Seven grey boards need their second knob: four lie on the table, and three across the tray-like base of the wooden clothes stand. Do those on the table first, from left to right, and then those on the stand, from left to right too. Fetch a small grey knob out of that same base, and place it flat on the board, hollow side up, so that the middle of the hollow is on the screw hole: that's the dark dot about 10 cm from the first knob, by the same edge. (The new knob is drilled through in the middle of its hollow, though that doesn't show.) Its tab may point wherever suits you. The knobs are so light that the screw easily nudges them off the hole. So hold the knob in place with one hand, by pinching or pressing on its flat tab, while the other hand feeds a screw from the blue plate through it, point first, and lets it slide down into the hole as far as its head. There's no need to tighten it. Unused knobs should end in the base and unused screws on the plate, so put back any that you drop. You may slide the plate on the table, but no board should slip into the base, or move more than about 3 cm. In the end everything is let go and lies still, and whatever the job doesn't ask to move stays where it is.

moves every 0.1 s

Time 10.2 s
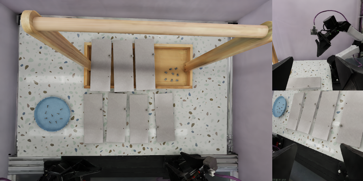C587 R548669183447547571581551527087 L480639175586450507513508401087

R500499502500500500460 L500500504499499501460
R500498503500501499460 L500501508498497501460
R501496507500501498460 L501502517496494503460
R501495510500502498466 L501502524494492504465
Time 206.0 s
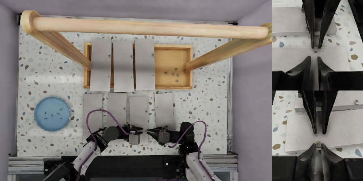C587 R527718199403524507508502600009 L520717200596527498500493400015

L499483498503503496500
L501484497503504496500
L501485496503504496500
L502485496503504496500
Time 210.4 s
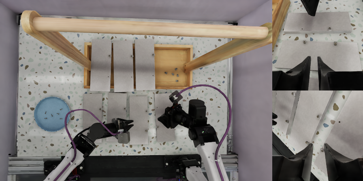C587 R542704220435573521575557533022 L507700214594531514512507401015

R505482528469538492500 L469500536507489512500
R505482529472540491500 L466501535507489513500
R506483529474541490500 L464500533507489514500
R507484530476543490500 L462501530507490515500
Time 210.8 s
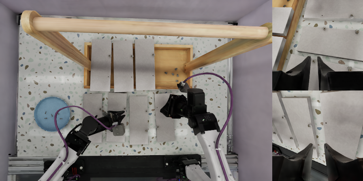C587 R545702228456588519587547485022 L496701225588539528523516404015

R508485530478544489500 L461501528506490515500
R510486530481546488500 L459502525505490516500
R511486530484547487500 L457502524504490516500
R513487531488547485500 L455502520503491517500
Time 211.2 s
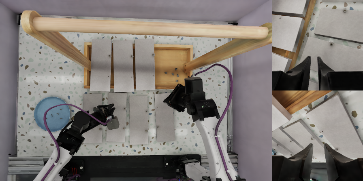C587 R549701238480597515577525442022 L484702233578549540530526408015

R515488531490548484500 L454502518503492517500
R518489531493548483500 L453502515502493517500
R520490530495549482500 L452502512501493517500
R523491530499548480500 L452503509500494518500
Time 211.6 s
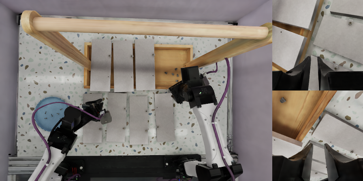C587 R555700249507599511547507412022 L470703238565559548534534412015

R524492529502548478500 L452502506499494518500
R524493525504544478500 L451502502498495518500
R524494522505540479500 L450503500496495519500
R522494517505533482500 L450503497495496519500
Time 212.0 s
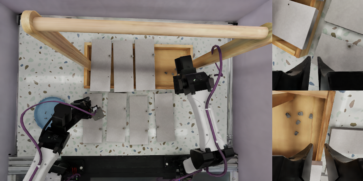C587 R562701258533594505509502400022 L455704241551569552534539414015

R519495514505528485500 L450503494494497518500
R513496508504520490500 L451504489492497518500
R508497505503514493500 L451504486491498518500
R504498502501508497500 L452504483490499518500
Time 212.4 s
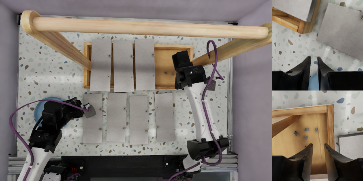C587 R567703261546589500490505401022 L440705240536579550531540414015

R501499503501505499500 L452504481489500517500
R499502503 L453505477487500517500
R498504503500501502500 L454505475485500516500
R497506504 L457505471483501515500
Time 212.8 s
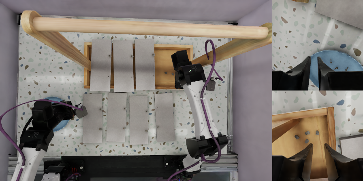C587 R568705261547588498487505401022 L426706236522588543527537411015

R496509504499500502500 L457507468482502515500
R496507504 L471507473484502511500
R496504503 L484507479487503506500
R496499503501500503500 L495505486491503503500
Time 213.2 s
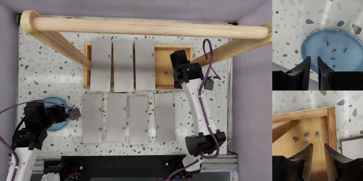C587 R568708262548588497487503401022 L417707230513593534523531408015

R496497503501500503500 L499503491493502501500
R495497503501500503500 L500502493495501500500
R495497503501500503500 L501502493495500500500
R496497503501500503500 L501501494496500500500
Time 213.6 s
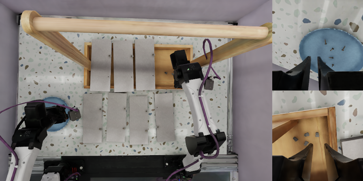C587 R568707262548588497487504401022 L417708229513594531522528407015

R496497502501500503500 L501501495497500500500
R496498501 L500501497
R496499500
R497499500
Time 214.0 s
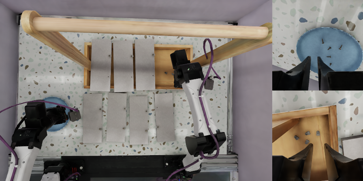C587 R567707262547588497487504401022 L417708228512595529522526406015

R498499500
hold
hold
hold
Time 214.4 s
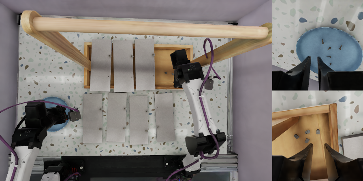C587 R567707263545589497486504401022 L417708228512595529522526406015

R501503500 L488502492495500503500
R501507501 L477505483489501506500
R502511502499499500500 L470509476485502508500
R502515502498499500500 L467512471483502509500
R503518501497499499500 L472514471483504508500
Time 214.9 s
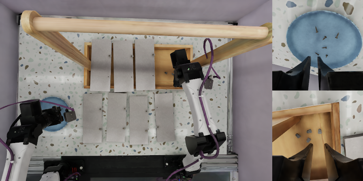C587 R566708264545589499487505401022 L409710223506598518521516404015

R503521500496500499500 L475514472484504507500
R504521500496500499500 L479515476486504505500
R504520500496500499500 L482515479487504504500
R504519501 L487515482489504503500
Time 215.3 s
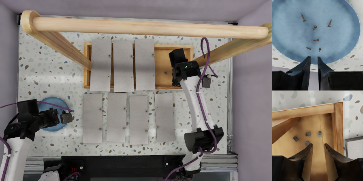C587 R566713264546589496487502401022 L402714219501600506518506402015

R504518501 L491516484490503502500
R504517501 L495515487493503501500
R504517500 L497515489495502501500
R504518498 L498515490496501500500
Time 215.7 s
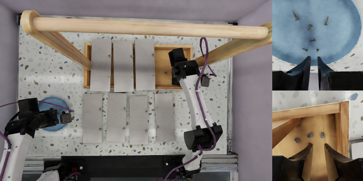C587 R566715266545589497487503401022 L401717218500600501516501401015

R504519496496499499500 L499515490496501500500
R504518496496499499500 L500515490496501500500
R504516495496499499500 L500513490497501500500
R504512495497500499500 L500510489497501500500
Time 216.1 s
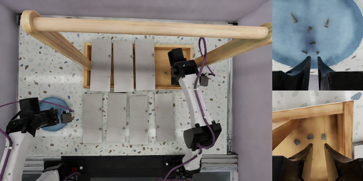C587 R566717266545589497487503401022 L400719218500600501516501401015

R504510494497500499500 L501509489497501500500
R504510494497500499500 L501508489497500500500
R504510493496500499500 L501508489497500500500
R504510493496500499500 L501508489496500499500
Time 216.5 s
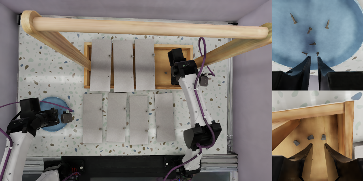C587 R567718266545589496487502401022 L400720217500600501516501401015

R504509494497500499500 L501506490497500499500
R503506496 L500503494
R502502498 L500502496
R501499501
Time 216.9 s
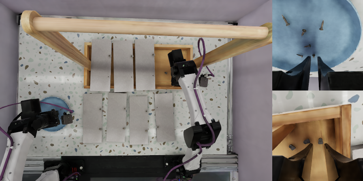C587 R567720264546589494487500401022 L400721216500600499516499401015

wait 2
R500499500 L501500500500501500500
R500500500 L502501500
R501500499 L503501500500502500500
R501501498 L503502501500503500500
R501501497 L503503501500503500500
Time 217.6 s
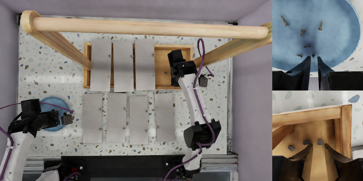C587 R567721264546589493487499401022 L400721215500600499515499401015

R501500497 L502503502
R501499498 L502504502
R501497499 L502504502500502500500
R500496500 L502505502
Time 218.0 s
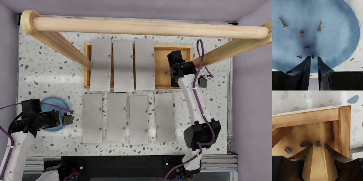C587 R568723263546588493487499401022 L400722215500600498514498401015

R500497500 L502505502
R500498500 L502505503
R500500500 L502505503
R501501500 L502504503
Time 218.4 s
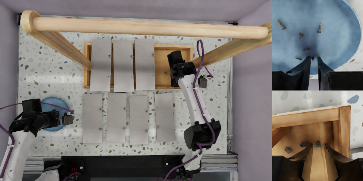C587 R568723263546589493487499401022 L400723215500600498514498401015

R500502500 L502504503
L502503503
L502502503
L502502502
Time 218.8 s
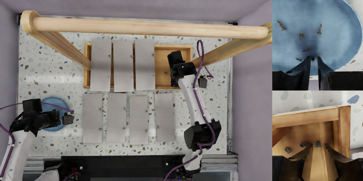C587 R568723263546589494487500401022 L400724215500600498514498401015

L502501502
L502501502
L502501501
L502501501
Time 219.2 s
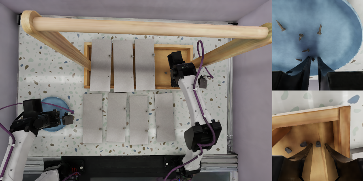C587 R568723263546589494487500401022 L400724215500600498513498401015

L502501500
L502501500
L502501500
L502501500
L502501500
L502501500
L502501500
L502501500
R499501500 L500501500
R498501500 L499501500
R498501500500499500485 L499501500500499499485
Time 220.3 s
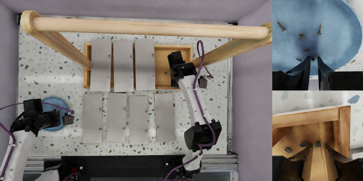C587 R568723263546589494487500401020 L400724216499600498513498401011

R499501499500499500485 L499501500500500499485
R498501498499499500489 L499501499500500499492
R498501499 L500500498
R498501499 L500500498
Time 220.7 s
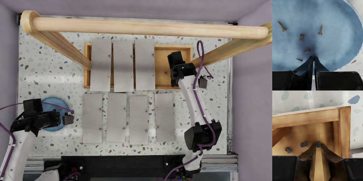C587 R568723263546589495487501401009 L400724216499600498513499401005

R498501499 L500500498
R498501499 L499500498
R498501499 L499500498
L500500498
L500500498
L500500498
L500500498
L500500498
hold
L500499499
R500500500
R500497499 L501498500
R500494499 L500497500
R499484498501500500500 L501493500
R499474496 L501489500
R499459494502500500500 L502482499
R498445493504500501500 L502474499
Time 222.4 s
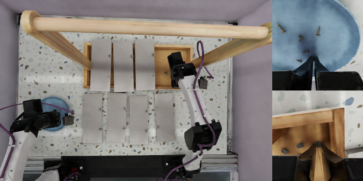C587 R568722261547588491487497401009 L402723215502600498512497401005

R497431496508501501500 L503464499502499501496
R496422497510501501500 L503455503506499502496
R495423497511500502500 L508449506510498502496
R495432494509499502500 L514448506513497501496
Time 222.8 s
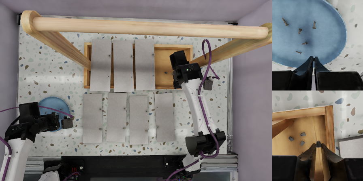C587 R567708260546589495489501401009 L404715214504600502511502401005

R494447490506494503500 L522449507515496499496
R492457489503490505500 L527451509517495497496
R488465488502483508500 L534455514520494493496
R484470486500477510500 L539458519523492491496
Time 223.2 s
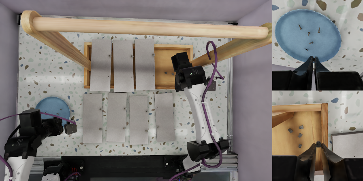C587 R565701257543590498498499400009 L414704215510598518512516402005

R480474483498470512500 L544463524524492487496
R476477484499464514500 L547468527525492484496
R475479485499460515500 L549474530523492481496
R475480485500457515500 L550476533521493479496
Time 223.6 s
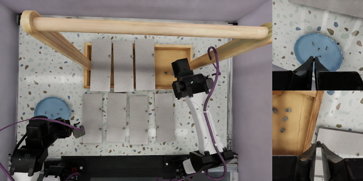C587 R561699249533594501530491405009 L429698219524590536518532407005

R476480488502456515500 L552475538519495477496
R476482488503455514500 L553475540518496476496
R477483488505454514500 L555475539516498475496
R478484490506454513500 L557477538514499474496
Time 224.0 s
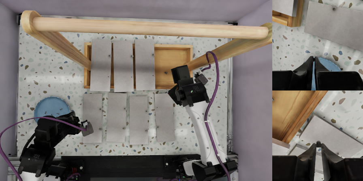C587 R556699243519598506567492426009 L444695226542579545525538411005

R480485491507454513500 L559478536512501474496
R481486493509454513500 L560478535510502473496
R482488493510453512500 L562478532508504473496
R482488494511453512500 L563478531507505473496
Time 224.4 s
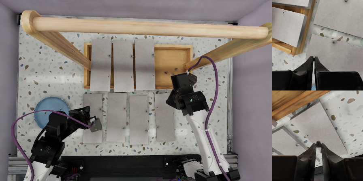C587 R553700236506599509592498460009 L461695232561566544528534410005

R482488496513453511500 L564479527505506474496
R482489498514453511500 L565479524504508474496
R482491498516453511500 L566479520502509474496
R482491500517453511500 L566478519502510474496
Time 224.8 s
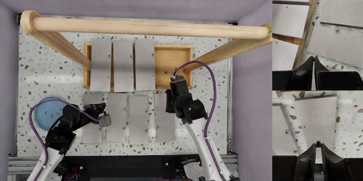C587 R551702231493599511600506502009 L478699234577553534525523406005

R482492501518453511500 L567477516501511475496
R481492503519453511500 L568475515501511476496
R481494504520453511500 L569473515500512477496
R480495504521453511500 L569471515500512477496
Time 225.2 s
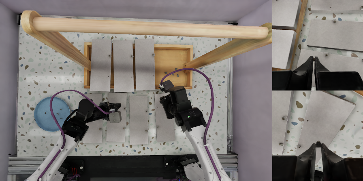C587 R550706227481597513589511544009 L495703234589542518516510402005

R479495505521455511500 L567474514500512479496
R479495506521457511500 L563478511499512481496
R479494508521462511500 L558482509499511483496
R480495509520466510500 L553485509499509485496
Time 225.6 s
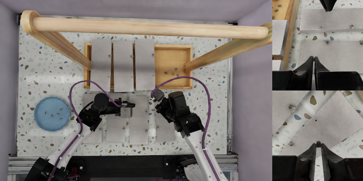C587 R548710225471595512565510575009 L512707233595530503503499400005

R481496511518473510500 L545487510500507487496
R481497512516478509500 L540489510501505489496
R483499514513485509500 L532488512503503490496
R484499514511491508500 L528487512504502491496
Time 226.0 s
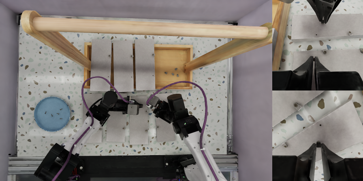C587 R546714225466593512549507587009 L520712232597525494496493400005

R485500514510494508500 L522485513505500493496
R486502513508497508500 L519484514506499493496
R487502512507498507500 L516482514507498494496
R487500512506498507500 L515482514507498494496
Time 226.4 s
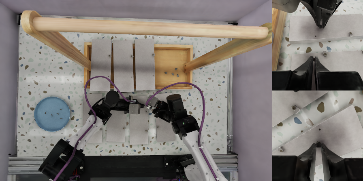C587 R546718226465593514547505588009 L522714232597523493494493400005

R488495512506498507500 L514481514506497495496
R488492511506498507500 L513481513506497495496
R488491509506499507500 L513481513506497495496
R489491508505499507500 L513481513506497496496
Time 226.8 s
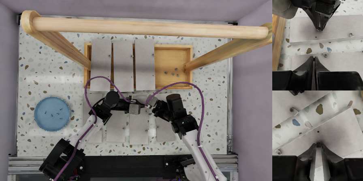C587 R545718227464592514547504588009 L522713232597522493494494400005

R489491508505499506500 L512482513505497496496
R490490508504499506500 L512483513505497496496
R493491506504500504500 L510484513505497497496
R495492504503500503500 L507489511504497498496
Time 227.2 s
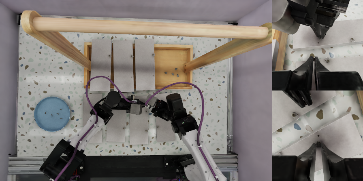C587 R543718228460590516546504589009 L525710233598519493494497400005

R497493504503500502500 L503495508502497499496
R498495502 L500499505
R500498501 L500501502
L499502501
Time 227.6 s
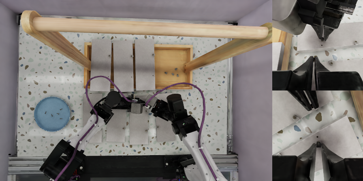C587 R543716229459589518545503589009 L526709235598519496496499400005

L499502500
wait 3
R502500500
R503500500499499499500
R503500500499496499500
R502500500499492499500
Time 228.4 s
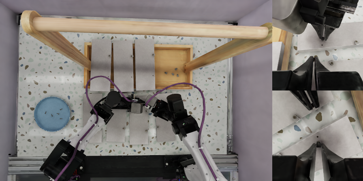C587 R543716228459589518544503590009 L526709235598519496496499400005

R502500500499490499500
R502500502499488500500
R502499504500489500500
R503501504499490500500
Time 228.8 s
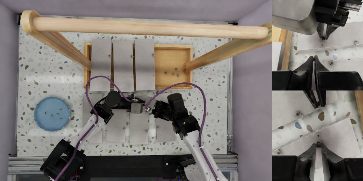C587 R543716228457589514536502593009 L526709235598519496496499400005

R502502503499492500500
R501503503498494500500
R501504503498496500500
R501504503
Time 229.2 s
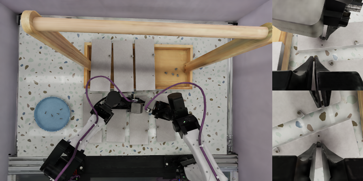C587 R543717228457589512531502595009 L526709235598519496496499400005

R502505503
R502506503
R502508503
R502510503
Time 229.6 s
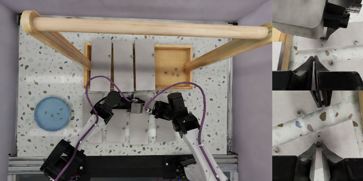C587 R543717228457589511531503595009 L526709235598519496496499400005

R501510503
R501510503
R502509502
R502509500
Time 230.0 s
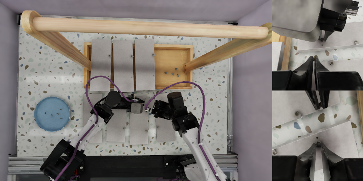C587 R543718229457589512531502595009 L526709235598519496496499400005

R502508500
R503508499
R503508499498499500515
R503507499498499500515
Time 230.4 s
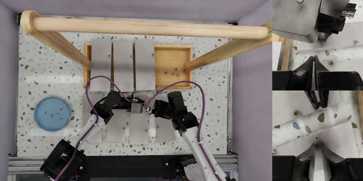C587 R543719229457589511530503595017 L526709235598519496496499400005

R501505499499499500512
R500503499
hold
hold
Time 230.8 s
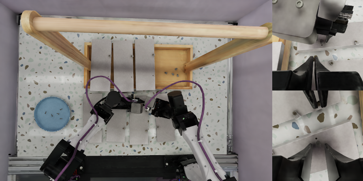C587 R543720229456589511529503596023 L526709235598519496496499400005

R500501498
R500499498
R500497498
R501492498
R501487498
R501479498501501505500
R501472499503502510500
R501468501508503523500
R500469502514504533500
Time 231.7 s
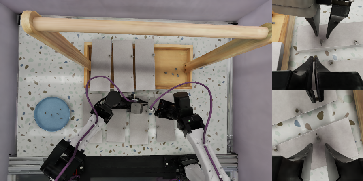C587 R545716229447584514533505594023 L526709235598519496496499400005

R498478499515503538500
R493483501516502538500
R488483508517499533500
R488482510517498529500
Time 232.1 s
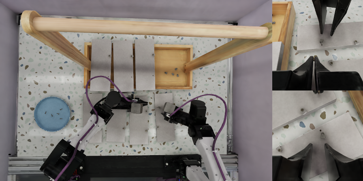C587 R546716226425561525538508592023 L525709235598519496496498400005

R490480512517498524500
R492482510515499522500
R493486508512500519500
R494488507510500517500
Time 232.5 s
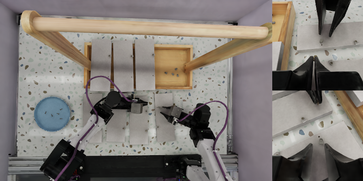C587 R545715227416543532537504593023 L525709235598519496496498400005

R496490507508500515500
R497490507507500513500
R498491506506500512500
R498493505506500510500
